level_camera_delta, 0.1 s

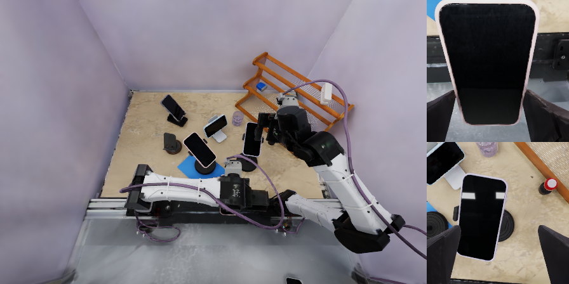R 216 551 356, -7 59 80, 100 8 2, 89. L 66 671 122, 6 92 38, 100 -5 -3, 76. Camera 855, 0 88 48, 100 -1 0

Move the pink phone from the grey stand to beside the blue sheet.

R500500500500500500501 L521524504488493498459
